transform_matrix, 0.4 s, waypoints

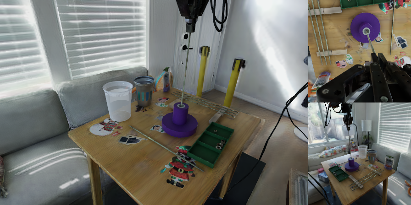R 559 -22 364, 0 -1 -100, 28 96 -1, 7. Camera 380 534 424, 41 -77 -48, -88 -48 2
matrix: -0.960 0.280 0.000 0.559 0.280 0.960 -0.009 -0.022 -0.003 -0.009 -1.000 0.364; gripper: 0.007

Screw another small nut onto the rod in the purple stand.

matrix: -0.408 0.913 -0.003 0.562 0.913 0.408 0.003 -0.022 0.004 -0.001 -1.000 0.362; gripper: 0.000
